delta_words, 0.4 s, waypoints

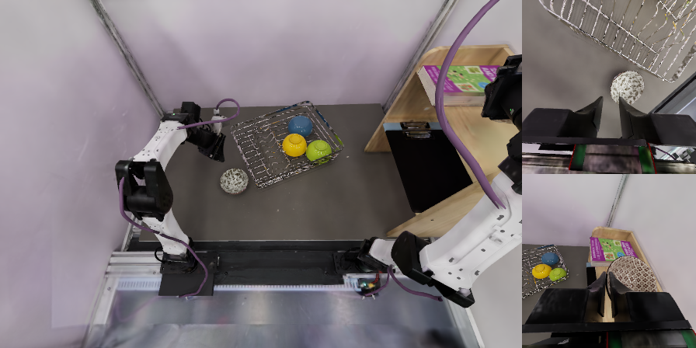R 432 298 352, 26 16 95, 93 -30 -20, 8. L -188 717 488, 50 83 22, 72 -26 -64, 31. Camera 854, -3 87 49, 100 4 0

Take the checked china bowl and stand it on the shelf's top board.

R right 19 down 18 away 4 tipnear 3 cw 4 tipleft 4 close 8 L left 4 down 21 near 10 tipnear 3 cw 3 tipright 2 open 1
